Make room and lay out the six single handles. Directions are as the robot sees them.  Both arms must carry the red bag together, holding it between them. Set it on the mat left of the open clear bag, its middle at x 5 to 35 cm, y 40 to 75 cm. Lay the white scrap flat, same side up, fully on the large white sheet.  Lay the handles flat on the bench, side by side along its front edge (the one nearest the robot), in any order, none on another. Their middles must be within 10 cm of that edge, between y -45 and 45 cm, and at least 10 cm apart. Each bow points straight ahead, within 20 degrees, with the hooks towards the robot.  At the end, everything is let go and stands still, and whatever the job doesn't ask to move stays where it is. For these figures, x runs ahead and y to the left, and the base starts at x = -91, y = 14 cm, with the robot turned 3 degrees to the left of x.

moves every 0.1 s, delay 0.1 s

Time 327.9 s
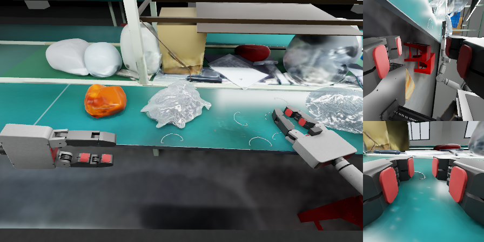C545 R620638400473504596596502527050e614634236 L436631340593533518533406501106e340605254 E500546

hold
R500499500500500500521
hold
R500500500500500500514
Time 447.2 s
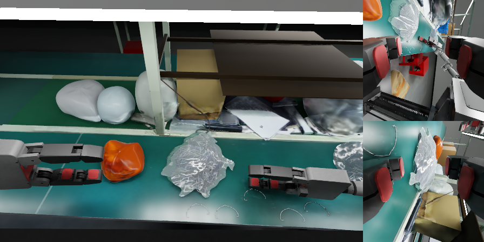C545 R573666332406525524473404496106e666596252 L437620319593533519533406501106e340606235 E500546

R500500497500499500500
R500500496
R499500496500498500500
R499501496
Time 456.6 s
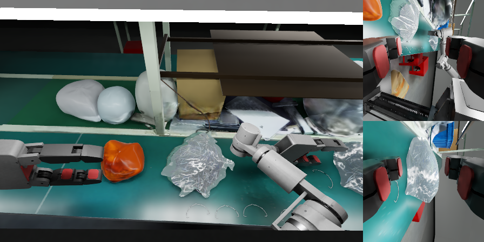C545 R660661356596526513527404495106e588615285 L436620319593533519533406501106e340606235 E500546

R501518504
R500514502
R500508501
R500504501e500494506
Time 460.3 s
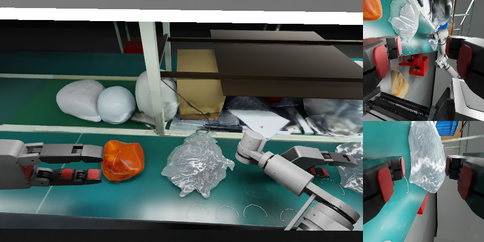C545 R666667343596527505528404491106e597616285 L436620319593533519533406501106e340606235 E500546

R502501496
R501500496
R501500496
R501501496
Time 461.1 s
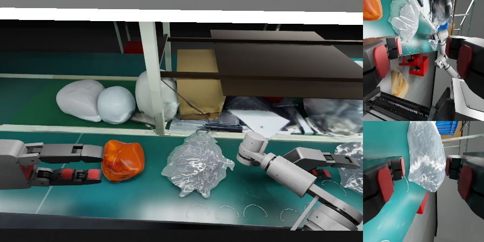C545 R667667341596527505527404491106e599617284 L436620319593533519533406501106e340606235 E500546

hold
hold
R500500501
R501500503
R504500504499502500500
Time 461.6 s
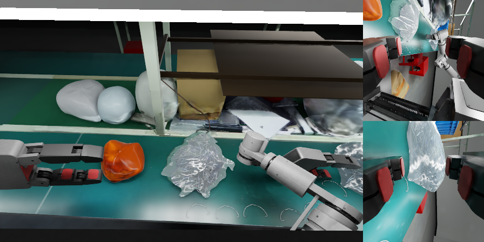C545 R667666341596527504527404491106e598616285 L436620319593533519533406501106e340606235 E500546

R506500504499503500500
R509500501500504500500
R511500498500505500500
R507500494500504500500
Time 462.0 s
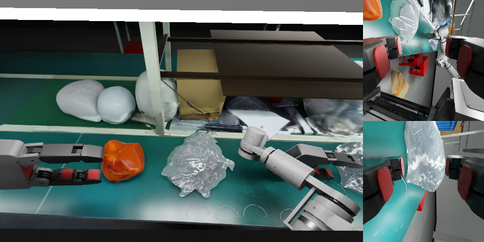C545 R671666341596527498526404491106e597613289 L436620319593533519533406501106e340606235 E500546

R502500492500503500500
R501500490
R499500490
R500500490
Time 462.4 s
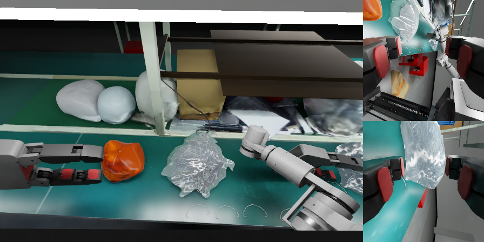C545 R671666338596527496526404489105e597613289 L436620319593533519533406501106e340606235 E500546

R500500491
R500500492
R500501492
R500500495
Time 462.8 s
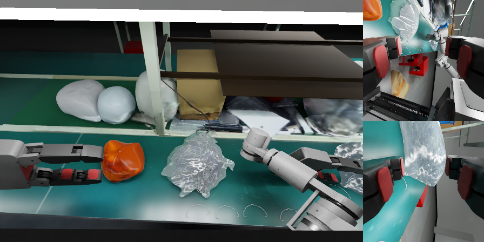C545 R671667335596527496526404489105e599615286 L436620319593533519533406501106e340606235 E500546

R500500495
R500500494
R500500494
R500500495
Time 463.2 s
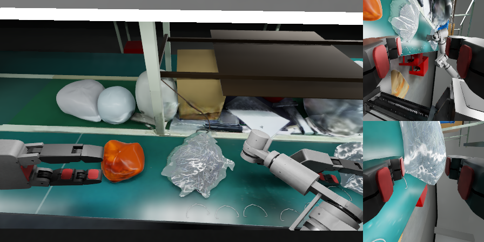C545 R671666333596527496526404489106e601616285 L436620319593533519533406501106e340606235 E500546

R500500495
R500500497
R500500497
R500500496
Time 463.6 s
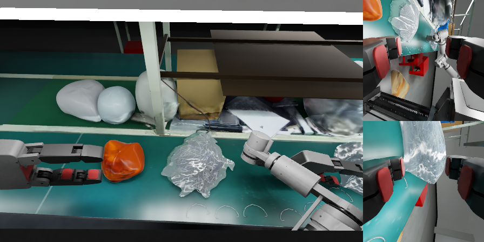C545 R671666332596527496526404489106e601617284 L436620319593533519533406501106e340606235 E500546

R500500495
R499500495
R499500496
R500500496
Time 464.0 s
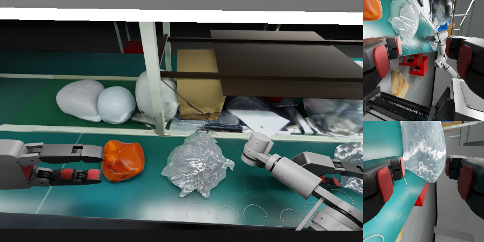C545 R671666330596527495526404489106e602618283 L436620319593533519533406501106e340606235 E500546

R500500497
R500500496
R500500496
R500500497
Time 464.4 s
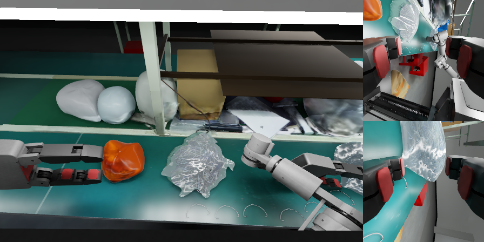C545 R671666329596527495526404489106e603618282 L436620319593533519533406501106e340606235 E500546

hold
hold
hold
hold
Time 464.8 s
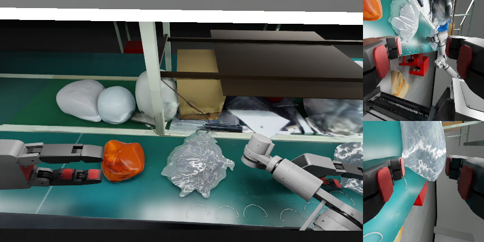C545 R671666329596527495526404489106e603619282 L436620319593533519533406501106e340606235 E500546

hold
R499500499
R499500498
R500500495499499500500
R500500492500498500500
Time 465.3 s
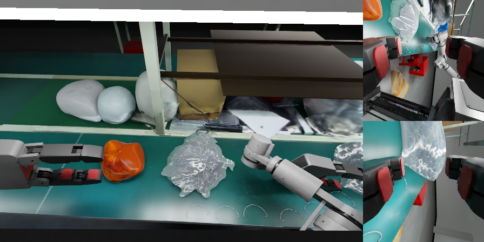C545 R671666328596527496526404490106e604619281 L436620319593533519533406501106e340606235 E500546

R500500490500498500500
R500500490499498500500
R500500493
R500500494500498500500
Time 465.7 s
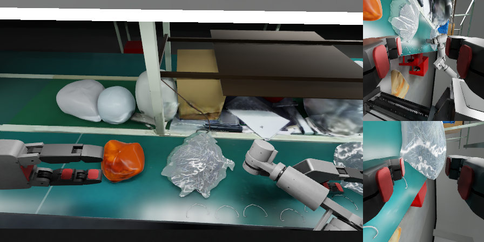C545 R670667325596527498527404491106e607622276 L436620319593533519533406501106e340606235 E500546

R500500493e503508486
R500500492500498500500e501508486
R501500495
R500500495
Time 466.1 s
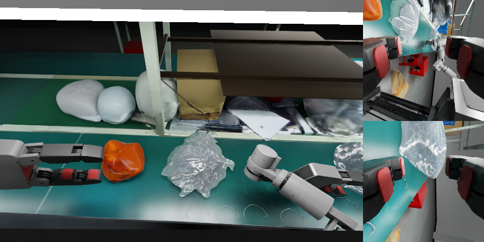C545 R670667322596527501527404491105e608624272 L436620319593533519533406501106e340606235 E500546

R500500495499499500500
R500500495
R500500496500498499500
R500500496e499506488
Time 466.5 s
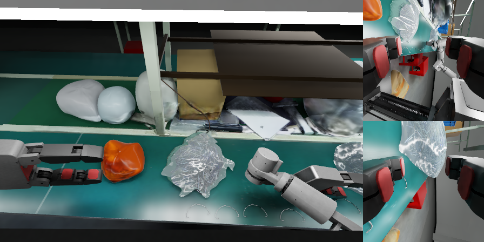C545 R670667321596527503527404492105e609625270 L436620319593533519533406501106e340606235 E500546

R500500497e497505490
R500500497
R500500497500499501500
R500500496
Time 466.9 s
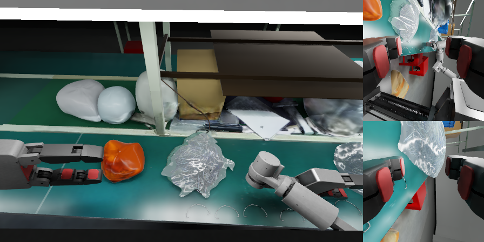C545 R670667320596527504527404492105e609627267 L436620319593533519533406501106e340606235 E500546

R501499496500499500500
R500500496e498506487
R500500496499499500500e496506486
R500500496500498500500
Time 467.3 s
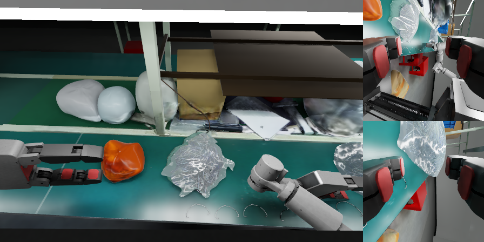C545 R671667318596527505527404493105e610628264 L436620319593533519533406501106e340606235 E500546

R501500496
R500500497
hold
hold
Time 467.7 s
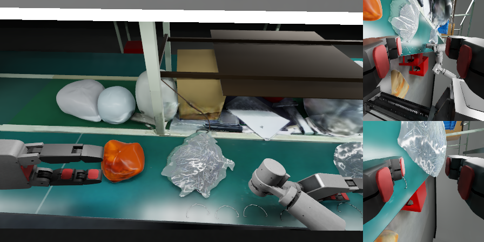C545 R671667317596527506527404492105e610629261 L436620319593533519533406501106e340606235 E500546

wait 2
R500500499499499500500
R499500499
R499500497500497500500
R499500495500496500500e502506480
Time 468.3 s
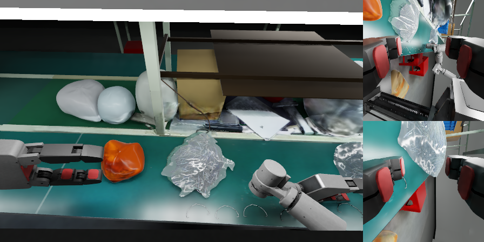C545 R670667317596527508528404493105e610630259 L436620319593533519533406501106e340606235 E500546

R500500495499497499500e499506480
R500500495500497500500
R500500496500496500500
R500500496500497500500
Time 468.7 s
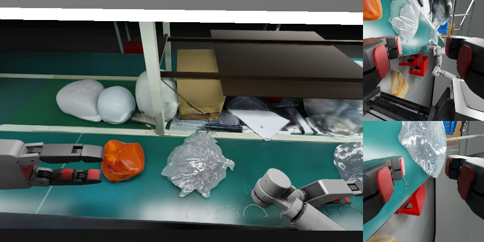C545 R670667315595527513528404494105e611631253 L436620319593533519533406501106e340606235 E500546

R499500496500497500500
R500500497e496504483
R501500496499498500500e495504481
R500500496500497500500
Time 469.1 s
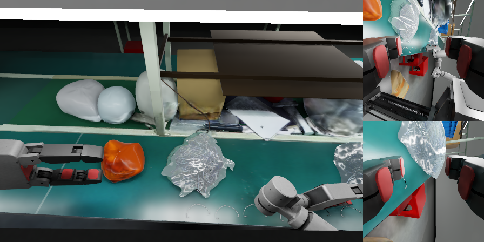C545 R670667314595527516528404496105e612632247 L436620319593533519533406501106e340606235 E500546

R500500496500497500500
R500500496500497500500
R500500496
R500500497499498499500e496502486
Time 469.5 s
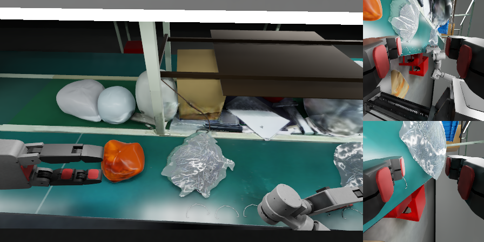C545 R670667312594527520528404496105e613633242 L436620319593533519533406501106e340606235 E500546

R500500497e495502484
R499500498
hold
hold
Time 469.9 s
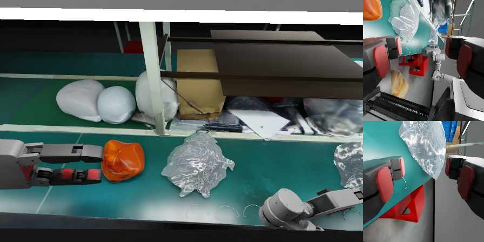C545 R670667312594526521527404497106e612633239 L436620319593533519533406501106e340606235 E500546

hold
R499494502
R499488505
R498466510
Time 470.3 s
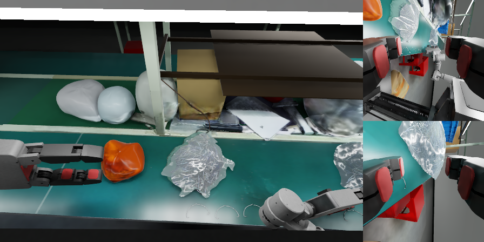C545 R670665311594527520528404499106e612633241 L437620319593533519533406501106e340606235 E500546

R497446513
R498455510e488501509
R499472506e482503498
R499488502
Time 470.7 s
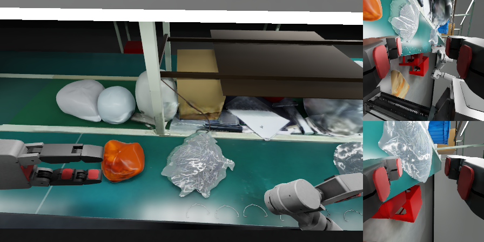C545 R669648316594527520527404499106e610633245 L436620319593533519533406501106e340606235 E500546

R500496500
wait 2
B495500499
B490500499
B485500499
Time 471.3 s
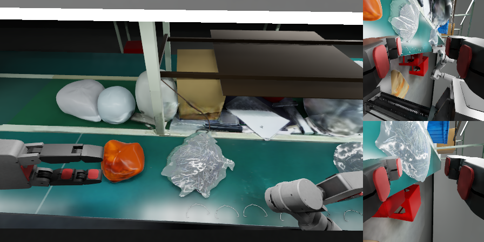C545 R669647316594526520527404498106e608633243 L436620319593533519533406501106e340606234 E500546

B481500500
B480500500
B480500500
B480500500
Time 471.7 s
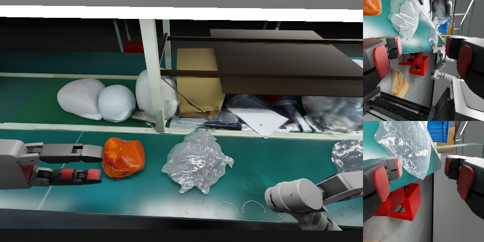C546 R666646319594526520527404498106e605632247 L433618322593533519533406501106e337604238 E500546

B480500500
B480500500
B480500500
B480500500
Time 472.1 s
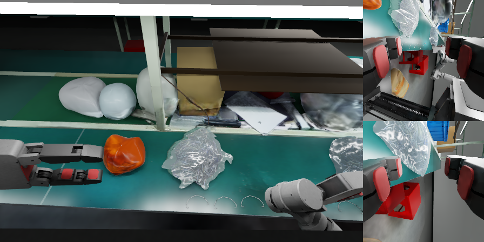C546 R669647313594526520527404498106e609633241 L437620316593533519533406501106e341606231 E500546

B480500500
B480500500
B480500500
B480500500
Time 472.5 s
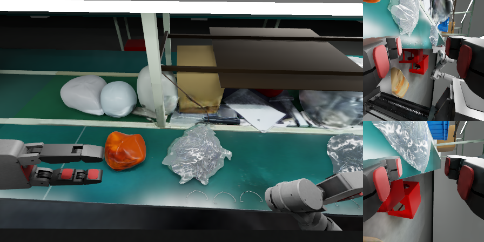C546 R668648311594526519527404498106e607634240 L435620316593533518533406500106e339606233 E500546

B480500500
B480500500
B480500500
B480500500
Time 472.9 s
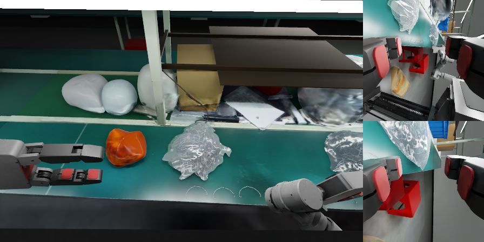C546 R669648314594526521527404498106e608634241 L436621315593533519533406501106e341607231 E500546

B480500500
B480500500
B480500500
B480500500
